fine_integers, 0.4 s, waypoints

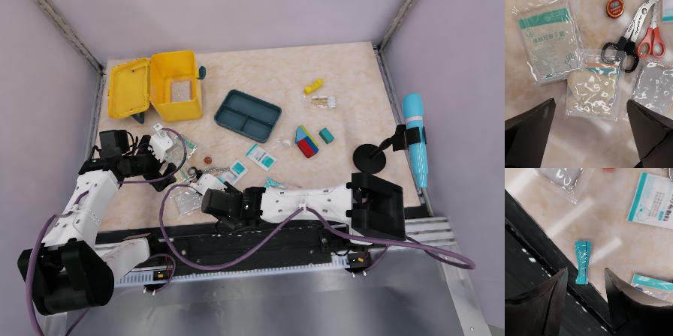R 112 63 56, 30 39 -87, 79 -61 0, 48. L 257 263 78, 38 -50 -78, -79 -62 1, 88. Camera -36 -3 840, 34 -1 -94, -8 -100 -2
11210,6295,5589,-25478,-12552,-6749,4788,25661,26291,7824,24405,-11851,8546,8835

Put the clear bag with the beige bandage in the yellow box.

11237,6298,5598,-25484,-12543,-6770,4783,24893,26231,5572,23672,-12662,8358,8805
